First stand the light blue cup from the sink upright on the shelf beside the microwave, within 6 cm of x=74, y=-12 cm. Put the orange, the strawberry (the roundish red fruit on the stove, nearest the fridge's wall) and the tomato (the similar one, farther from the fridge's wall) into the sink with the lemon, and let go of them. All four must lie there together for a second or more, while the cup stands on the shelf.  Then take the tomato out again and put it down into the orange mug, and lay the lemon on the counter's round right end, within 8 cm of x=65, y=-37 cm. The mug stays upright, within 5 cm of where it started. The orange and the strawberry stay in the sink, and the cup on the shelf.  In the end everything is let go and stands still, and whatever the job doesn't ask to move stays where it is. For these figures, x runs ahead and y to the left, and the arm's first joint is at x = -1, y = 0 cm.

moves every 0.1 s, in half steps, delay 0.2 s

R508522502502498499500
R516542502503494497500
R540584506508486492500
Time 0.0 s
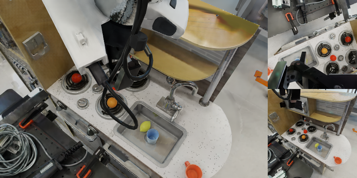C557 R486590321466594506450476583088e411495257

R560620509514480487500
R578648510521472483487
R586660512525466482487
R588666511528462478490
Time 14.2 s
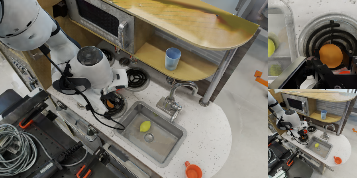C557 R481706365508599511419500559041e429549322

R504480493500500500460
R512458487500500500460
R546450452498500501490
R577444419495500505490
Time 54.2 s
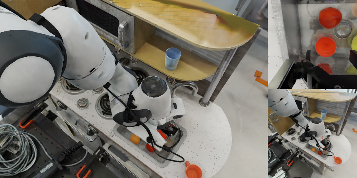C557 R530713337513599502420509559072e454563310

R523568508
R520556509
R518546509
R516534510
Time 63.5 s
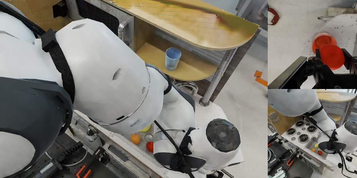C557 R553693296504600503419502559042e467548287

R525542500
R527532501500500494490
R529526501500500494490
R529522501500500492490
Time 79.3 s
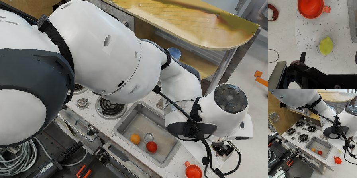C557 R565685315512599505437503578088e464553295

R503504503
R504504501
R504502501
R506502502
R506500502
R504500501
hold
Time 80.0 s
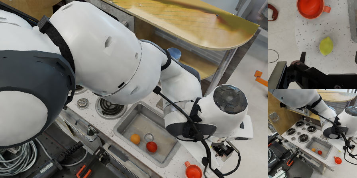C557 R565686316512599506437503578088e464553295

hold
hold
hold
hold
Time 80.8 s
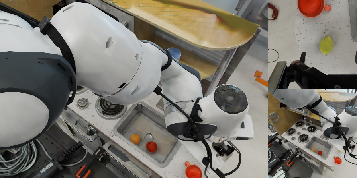C557 R565686316512599506437503578088e464554295

hold
hold
hold
hold
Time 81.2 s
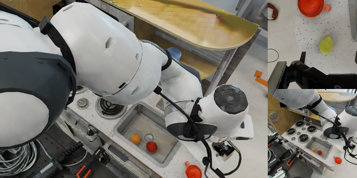C557 R565686316512599506437503578088e464554295

hold
hold
hold
hold
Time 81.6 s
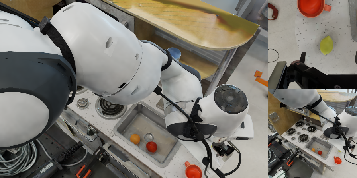C557 R565686316512599506437503578088e464554295

done
